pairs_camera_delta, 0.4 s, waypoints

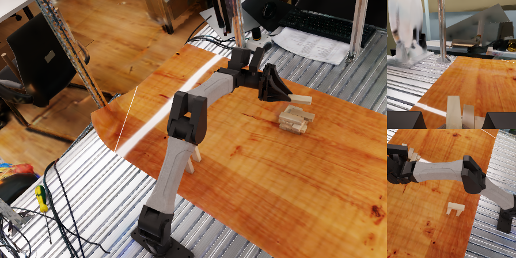R 307 -105 1228, 93 23 -30, -37 74 -57, 20. Camera 1002, -19 -64 -74

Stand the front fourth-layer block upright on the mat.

position x=-55 y=+105 z=-98 rotation rx=+11.0 ry=-24.6 rz=+16.0 grip=-7
